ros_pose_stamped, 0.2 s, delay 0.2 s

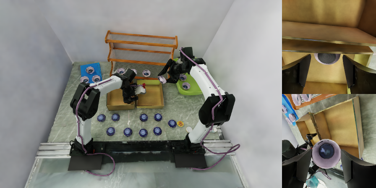R 396 -165 213, 44 46 -77, -29 -74 -60, 64. L 343 64 44, 7 -34 -94, -100 -8 -5, 74. Camera -129 6 854, 53 -3 -85, -2 -100 2
right_pose: {position: {x: 0.3960, y: -0.1649, z: 0.2127}, orientation: {x: -0.917, y: 0.215, z: -0.172, w: 0.288}}
right_gripper: {position: 0.0640}
left_pose: {position: {x: 0.3425, y: 0.0635, z: 0.0437}, orientation: {x: 0.719, y: -0.672, z: 0.145, w: 0.101}}
left_gripper: {position: 0.0744}

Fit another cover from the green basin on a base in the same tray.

right_pose: {position: {x: 0.3587, y: -0.0682, z: 0.2176}, orientation: {x: -0.837, y: 0.243, z: -0.022, w: 0.489}}
right_gripper: {position: 0.0503}
left_pose: {position: {x: 0.3252, y: 0.0669, z: 0.1442}, orientation: {x: 0.733, y: -0.551, z: 0.332, w: 0.221}}
left_gripper: {position: 0.0875}
